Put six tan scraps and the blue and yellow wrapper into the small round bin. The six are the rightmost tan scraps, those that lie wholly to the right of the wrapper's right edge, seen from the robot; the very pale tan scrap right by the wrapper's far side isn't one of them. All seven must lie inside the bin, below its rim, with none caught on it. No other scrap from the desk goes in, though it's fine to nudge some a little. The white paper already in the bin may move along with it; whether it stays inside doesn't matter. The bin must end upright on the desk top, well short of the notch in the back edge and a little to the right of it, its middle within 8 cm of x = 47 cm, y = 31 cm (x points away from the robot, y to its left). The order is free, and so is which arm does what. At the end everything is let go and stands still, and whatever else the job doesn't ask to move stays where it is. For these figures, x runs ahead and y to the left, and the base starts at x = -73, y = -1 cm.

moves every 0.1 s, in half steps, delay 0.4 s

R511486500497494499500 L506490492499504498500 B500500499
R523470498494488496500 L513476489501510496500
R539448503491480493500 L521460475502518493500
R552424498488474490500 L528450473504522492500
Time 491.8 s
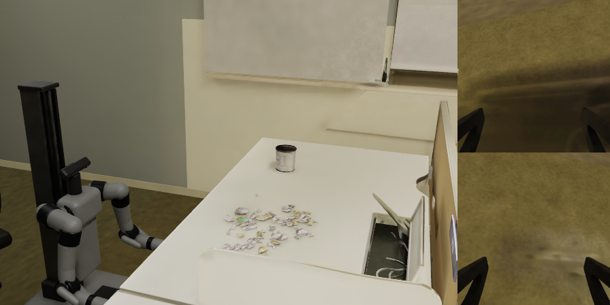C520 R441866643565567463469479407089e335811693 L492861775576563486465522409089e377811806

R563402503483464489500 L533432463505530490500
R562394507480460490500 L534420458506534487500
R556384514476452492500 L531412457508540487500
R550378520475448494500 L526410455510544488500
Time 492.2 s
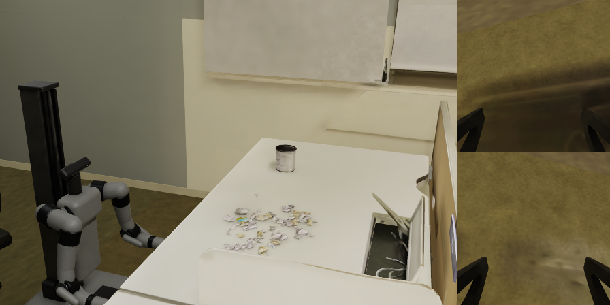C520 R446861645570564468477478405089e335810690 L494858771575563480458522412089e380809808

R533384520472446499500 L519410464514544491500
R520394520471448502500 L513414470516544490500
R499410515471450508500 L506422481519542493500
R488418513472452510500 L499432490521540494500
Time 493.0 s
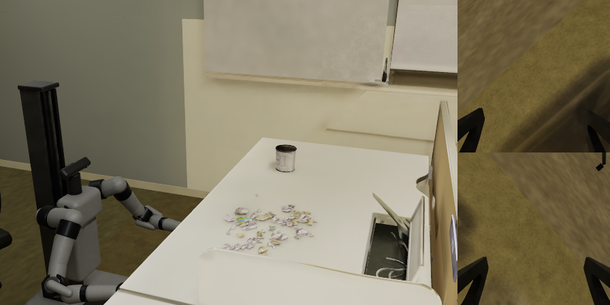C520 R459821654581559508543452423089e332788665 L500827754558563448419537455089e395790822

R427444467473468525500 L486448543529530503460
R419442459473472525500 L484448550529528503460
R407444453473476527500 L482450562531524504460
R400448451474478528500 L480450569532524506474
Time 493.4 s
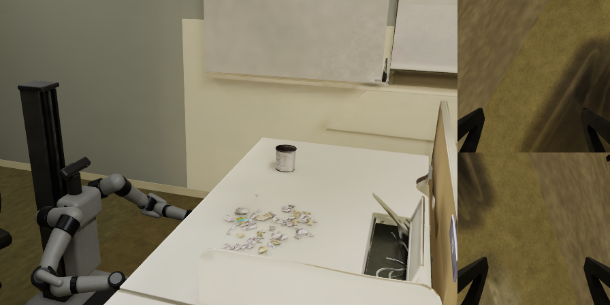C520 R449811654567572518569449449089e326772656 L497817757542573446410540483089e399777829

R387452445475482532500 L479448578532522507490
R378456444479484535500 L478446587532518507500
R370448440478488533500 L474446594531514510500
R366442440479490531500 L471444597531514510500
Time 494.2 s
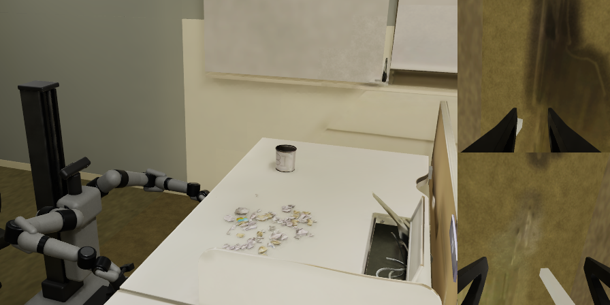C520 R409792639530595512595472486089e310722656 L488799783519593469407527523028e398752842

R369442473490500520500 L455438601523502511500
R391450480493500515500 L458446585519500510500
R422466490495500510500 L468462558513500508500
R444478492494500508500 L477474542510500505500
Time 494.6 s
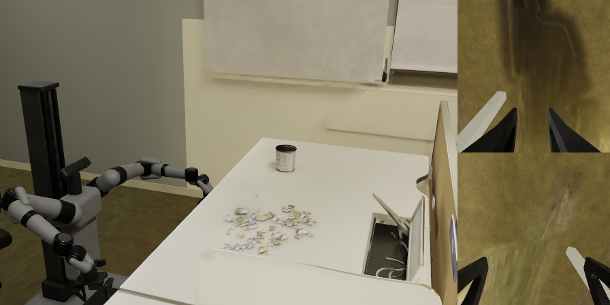C520 R380781630511599505599489491089e305700670 L480788803507599486406511532028e392738847

R473486497 L487488517505502502500
R489494498 L492496507
R496496499 L496498499
R495496498
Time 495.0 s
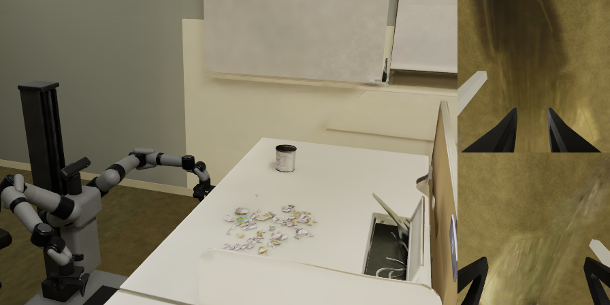C520 R360773627501600501600499492089e300692680 L472778819500600498405501532028e385728850

R495496498
R495496498
R497498499
hold
R499486498e500486500 L500488500e500488500
R499472498e500472500 L500474500e500474500
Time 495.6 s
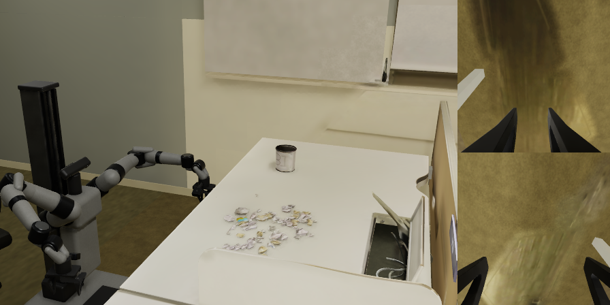C520 R359772627500600501600500492089e300691681 L472777820500600499406500533028e384726851

R500460500e500462500 L500460500e500462500
R500458500e500458500 L500456500e500458500
R502458499e499456496 L506452498e503458501
R506456500e500452494 L504456501e503456503
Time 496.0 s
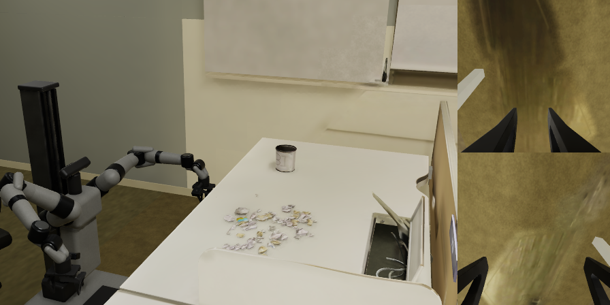C520 R359771627500600500600500492089e299690682 L471776820500600499406500533028e384725851

R506454500e501452496 L501460502e503456501
R506458500e501456496 L501458502e500456500
R504458501e501458496 L503456501e500456500
R504460501e501458496 L503458501e500456500
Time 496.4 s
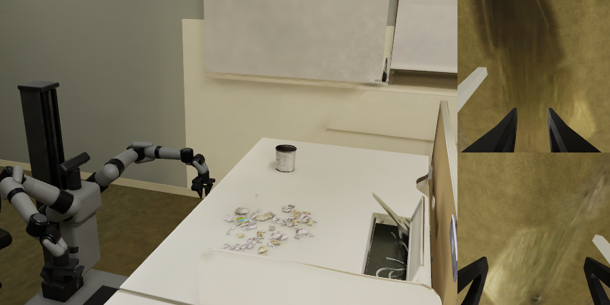C520 R357763627499600500600501492089e299683682 L471768820500600499406500534028e384718851

R506460500e501460496 L503458501e500456500
R506458500e501460496 L503456501e500458500
R507460502e501458496 L506452500e503460501
R504456501e500452494 L504454501e503456503
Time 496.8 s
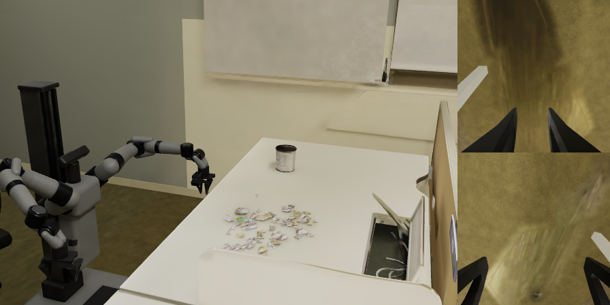C520 R357756627498600500600502492089e299675682 L471761820500600499406500534028e384711851

R506456500e501454496 L498462501e503456501
R506458500e501456496 L500462500e502456499
R507460502e501456496 L506454498e503458501
R504456501e500452494 L506454500e503458503
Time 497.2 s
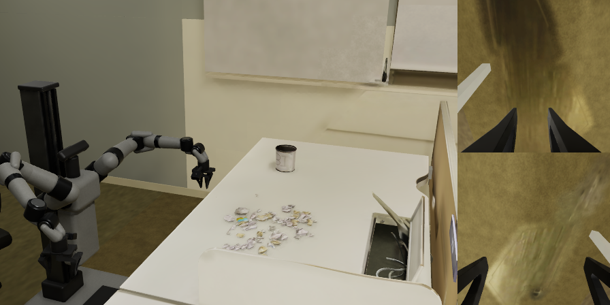C520 R357750627499600500600501492089e299670682 L472755820501600499406501534028e384705851

R504454501e501454496 L501458502e503456501
R504458501e501458496 L499462503e500456500
R507462502e500458494 L504456501e503458501
R506456500e500452494 L506454500e503456503
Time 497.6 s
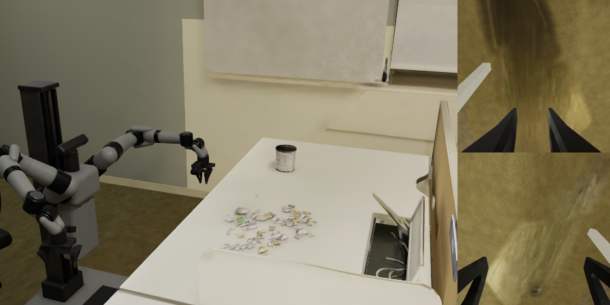C520 R357742627499600500600501492089e299662682 L472747820500600499406501534028e384697851

R506454500e501452496 L501460502e503456501
R504458501e501456497 L500458500e500456500
R504460501e501458497 L503456501e500456500
R507462502e500458494 L506452500e503458501
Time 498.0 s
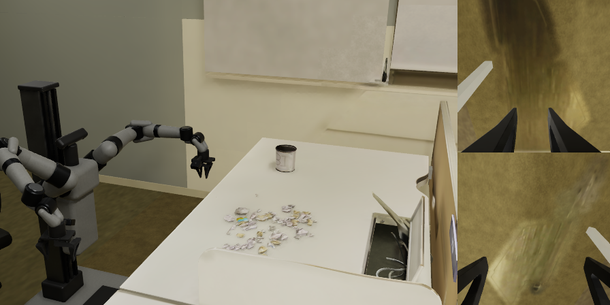C520 R357736627499600500600501492089e299656682 L471741820500600499406501534028e384691851

R506456500e500452494 L506454500e503458503
R506456498e501454496 L499464503e503456501
R504458501e501458496 L500462500e500456500
R507460502e500456494 L506454498e503460501
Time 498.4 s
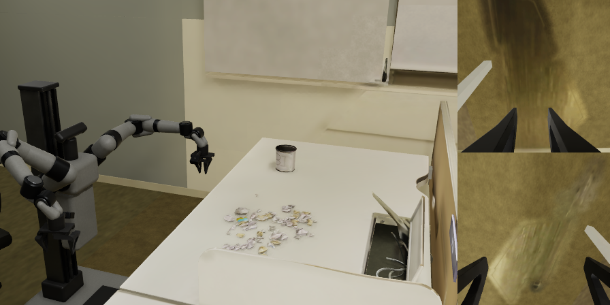C520 R357728627499600500600501492089e299648682 L472733820501600499406501534028e384683850

R504456501e500452494 L506452500e503456503
R504456499e501452496 L499460503e501454502
R504460501e501456496 L499462503e500456500
R506460500e501458496 L501460502e500458500
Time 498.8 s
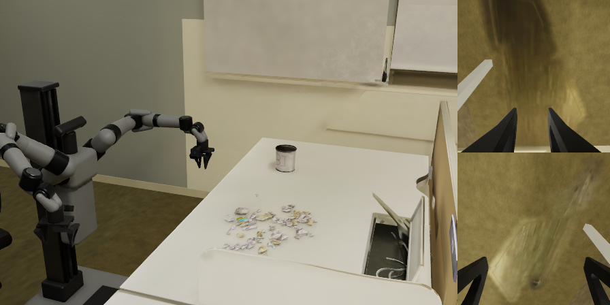C520 R358721627499600500600501492089e299641682 L472726820500600499406501534028e384676850

R506460500e501460496 L503458501e500458500
R506460500e501460496 L503458501e500458500
R507460502e501456496 L506454498e503460501
R504456501e500452494 L504454499e503456503
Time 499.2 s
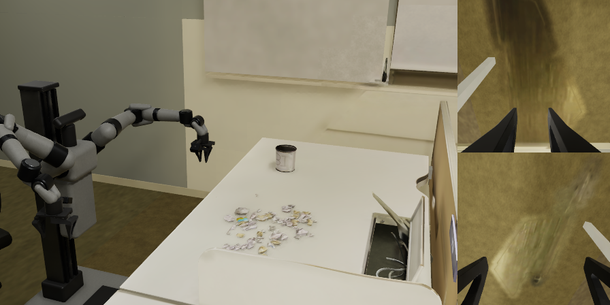C520 R357714627499600500600501492089e299633682 L471719820500600499406500534028e384669851

R504454501e501452496 L499462503e501454502
R504458501e501456496 L501460502e500456500
R506458500e501458496 L503458501e500458500
R507460502e500458494 L506454498e503460501
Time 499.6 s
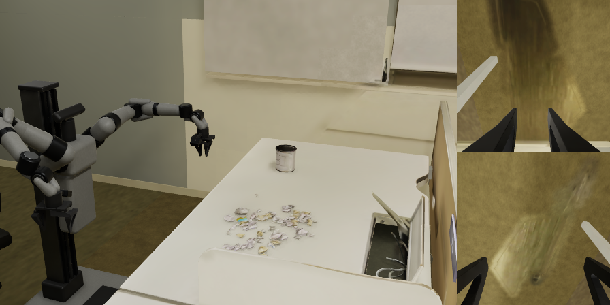C520 R357707627499600500600501492089e299627682 L472712820501600499406501534028e384662851

R506456500e500452494 L504454501e503456503
R506454500e501454496 L499462503e501456502
R506458500e501458496 L501460502e500456500
R507462502e500456494 L506454500e503458501
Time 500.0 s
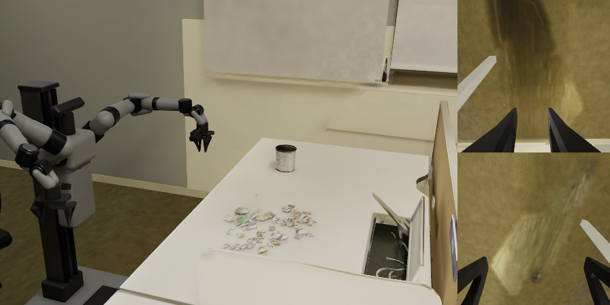C520 R357700627499600500600501492089e299620682 L472705820501600499406501534028e384655850

R504456501e500452494 L506454500e503456503
R504456501e501452496 L501460502e503456501
R504458501e501456496 L500462500e500456500
R506458500e501458496 L503458501e500456500
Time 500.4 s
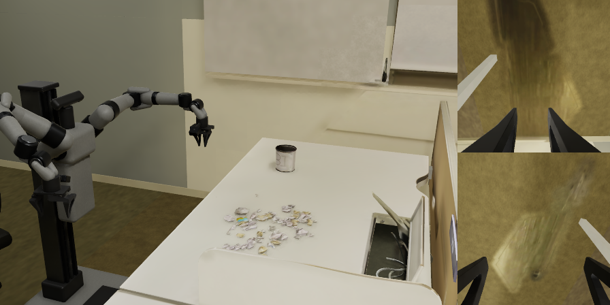C520 R358694627499600500600501492089e299614682 L471699820500600499406500534028e384649850

R506460500e501460496 L503456501e500458500
R506460500e501460497 L503456501e500458500
R507460502e501458496 L506454500e503460501
R506456500e501452496 L504454501e503456503
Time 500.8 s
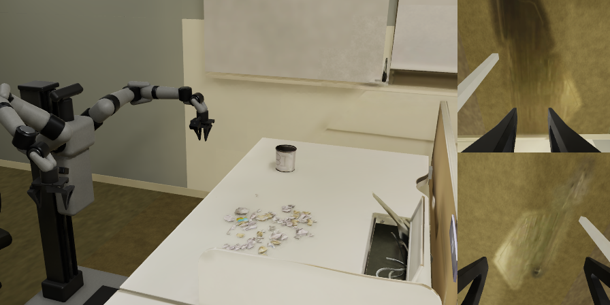C520 R357687627499600500600501492089e299606682 L471692820500600499406500534028e384642851

R506456500e501454496 L501460502e503454501
R504458501e501456497 L501460502e502456499
R507460502e500456494 L506454500e503460501
R504468501e500464494 L506466500e503468503
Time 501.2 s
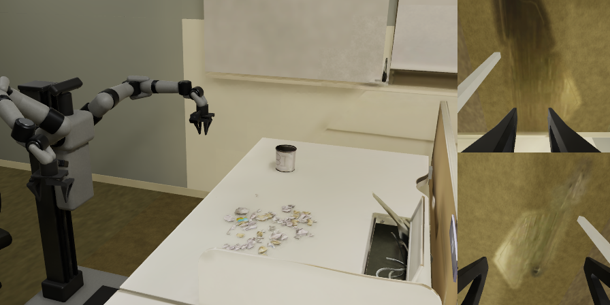C520 R357679627499600500600501492089e299599682 L471684820500600499406500534028e384634851

R506480498e501478496 L498488501e503480501
R504494499e501492496 Le503494501
R506498500e501496496 Le503498501
R507500502e501498496 Le503500501
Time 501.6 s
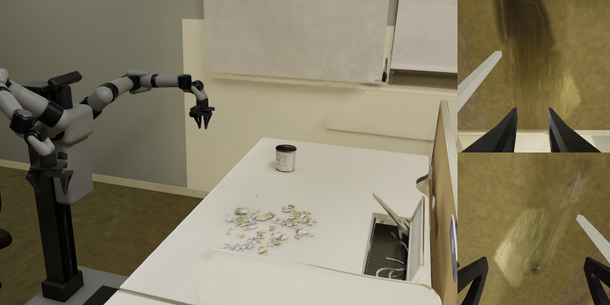C520 R357673627499600500600501492089e299594682 L472678820501600499406501534028e384628851

R507500502e501498496 Le503498501
R507500502
R504500501
hold
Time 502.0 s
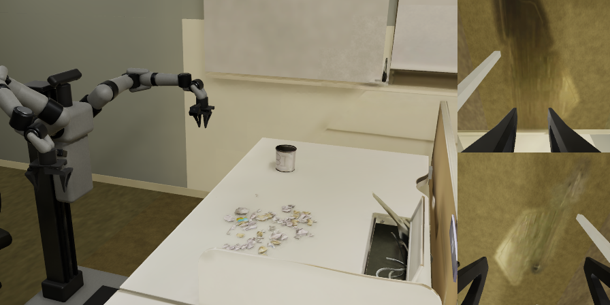C520 R357672627499600500600501492089e300592682 L471677820500600499406500534028e384627851

hold
B505500501
B510500502
B515500503
B518500503
B519500503
B519500504
B519500504
B519500504
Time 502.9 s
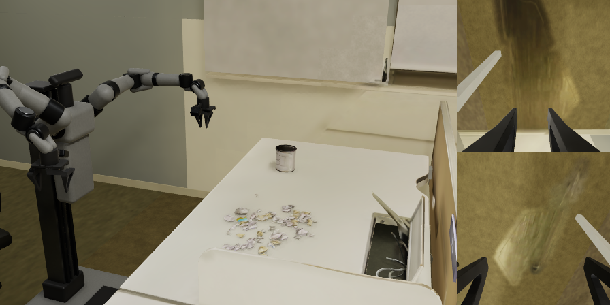C520 R360672626499600500600501492089e302592681 L474677819500600499406500533028e386627850

B519501504
B519501504
B519501504
B519501504
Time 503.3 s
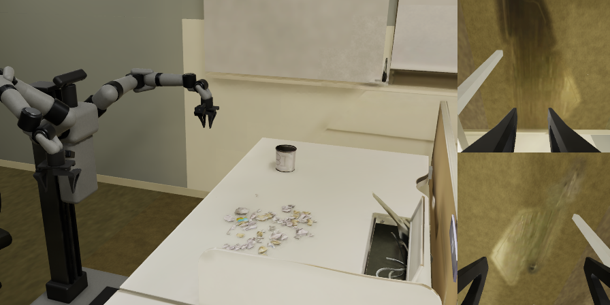C520 R366672625499600500600501493089e307592679 L478677819500600499405500533028e390627849

B519501504
B519500504
B520500504
B520500503
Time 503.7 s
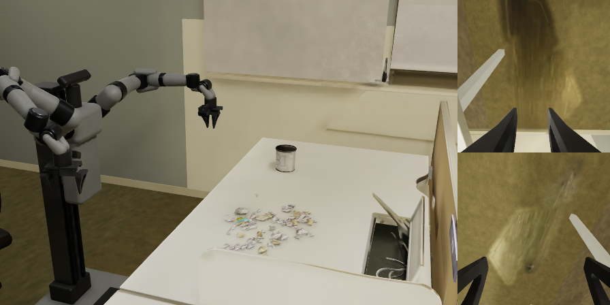C520 R372672623499600500600501494089e313592678 L482677819500600499405500532028e394627848

B520501504
B519501504
B519501504
B519501504
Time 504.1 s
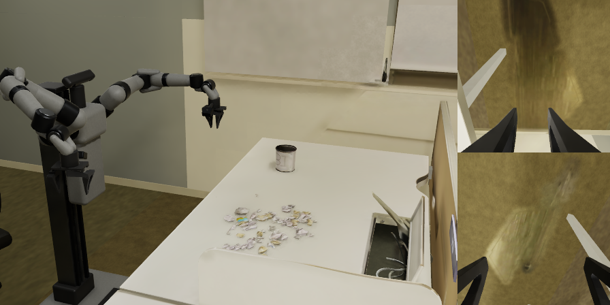C520 R378672622499600500600501494089e318592676 L486677818500600499405500531028e398627846

B519501504
B519501504
B519501504
B519501504
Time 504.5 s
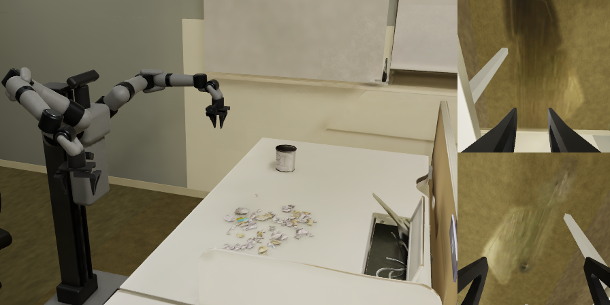C520 R384672621499600500600501495089e324592674 L491677818500600499405500530028e403627845

B519501503
B519500503
B519500504
B519500504
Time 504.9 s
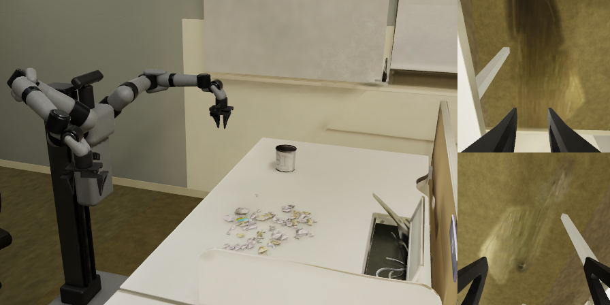C520 R390672620499600500600501496089e329592673 L495677818500600499404500529028e407627844

B519501504
B519501504
B520501504
B520501504
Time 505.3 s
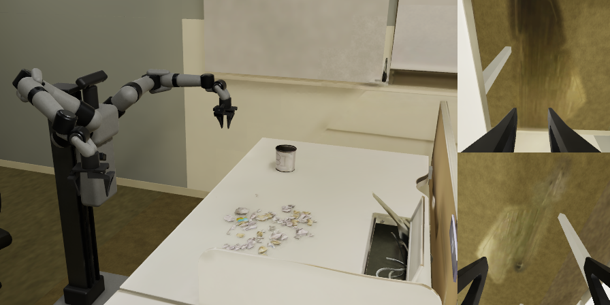C520 R395672618499600500600501497089e334592671 L499677817500600499404500529028e411627843

B520501504
B519501504
B519501504
B519501503
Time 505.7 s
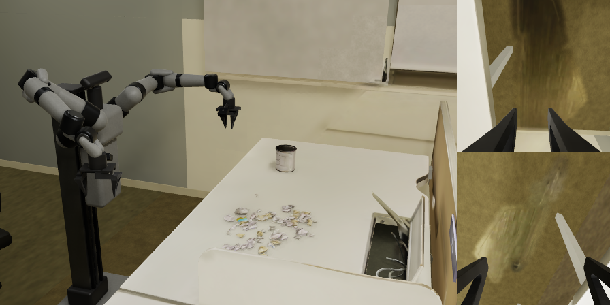C520 R401672618499600500600501498089e339592670 L503677817500600499404500528028e414627843

B519501503
B519501504
B519500504
B519500504
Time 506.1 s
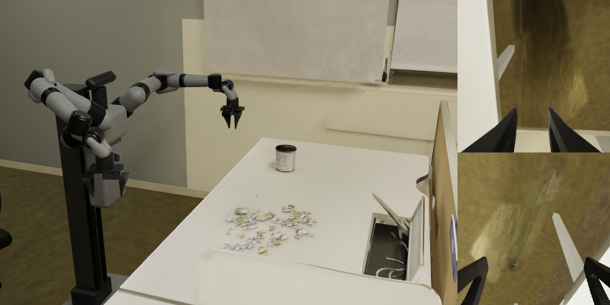C520 R407672617499600500600501498089e345592668 L507677817500600499404500527028e418627842

B519500504
B519501504
B519501504
B520501504
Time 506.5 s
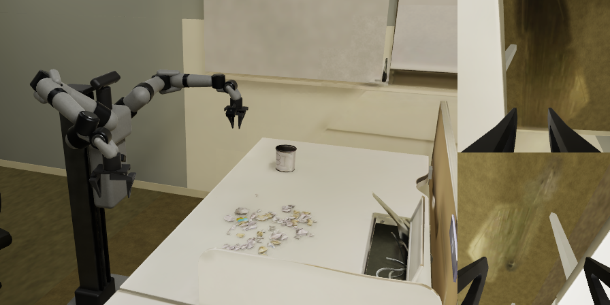C520 R412672616499600500600501499089e350592667 L511677817500600499404500527028e422627841

B520501504
B520501504
B519501504
B519501504
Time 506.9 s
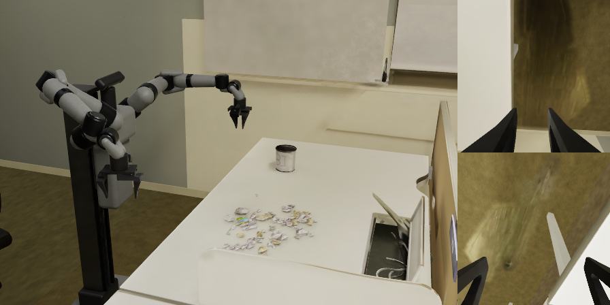C520 R419672614499600500600501500089e356592665 L516677816500600499403500526028e427627840

B519501503
B519501503
B519501504
B519500504
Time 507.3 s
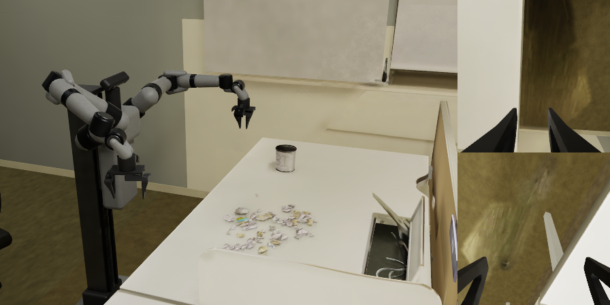C520 R424672614499600500600501501089e361592664 L520677816500600499403500525028e431627839

B519500504
B519500504
B520501504
B520501504
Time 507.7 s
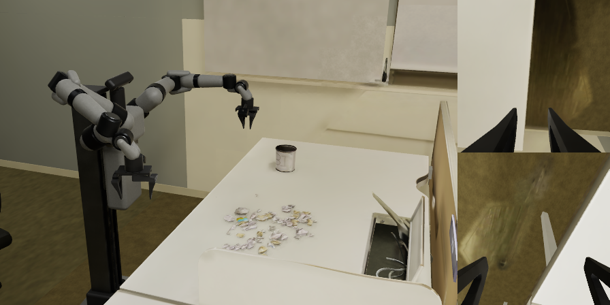C520 R431672613499600500600501502089e367592662 L525677816500600499403500524028e435627838

B520501504
B519501504
B519501504
B519501504
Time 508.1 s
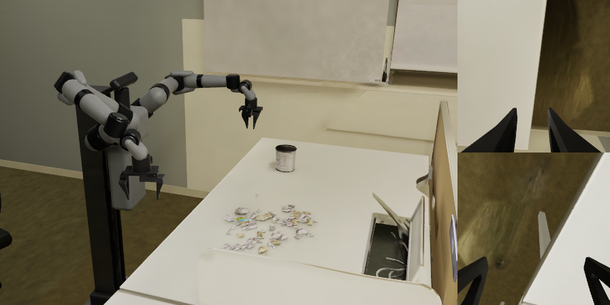C520 R437672612499600500600501502089e373592661 L529677816500600499403500523028e439627837

B519501504
B519501504
B519500503
B519500503
